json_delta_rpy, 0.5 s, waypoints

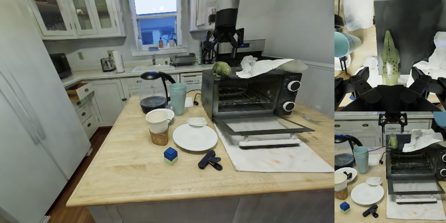R 697 -136 283, 0 0 -100, -64 -77 0, 85. Camera 377 410 350, 71 -53 -46, -63 -78 -7

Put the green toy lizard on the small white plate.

{"arm": {"position": {"x": -3.1, "y": 1.3, "z": -49.9}, "rotation": {"roll": -0.1, "pitch": 0.0, "yaw": 4.6}}}
